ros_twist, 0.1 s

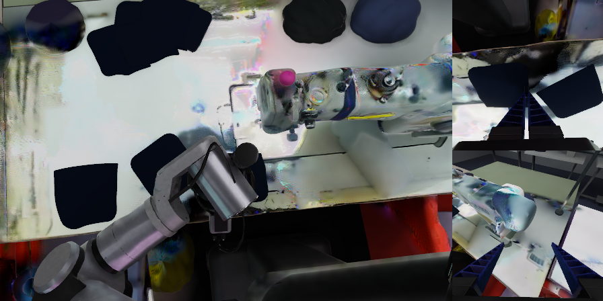R 260 -517 221, 73 39 -56, 50 -87 4, 103. L 221 170 22, 0 0 -100, 7 100 0, 8. Camera 169 186 841, 14 -6 -99, -11 -99 4

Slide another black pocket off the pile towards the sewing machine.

right_twist: {linear: {x: 0.000, y: 0.000, z: 0.000}, angular: {x: 0.00, y: 0.00, z: 0.00}}
right_gripper: {position: 0.103}
left_twist: {linear: {x: -0.004, y: 0.000, z: 0.006}, angular: {x: 0.02, y: 0.04, z: 0.12}}
left_gripper: {position: 0.000}
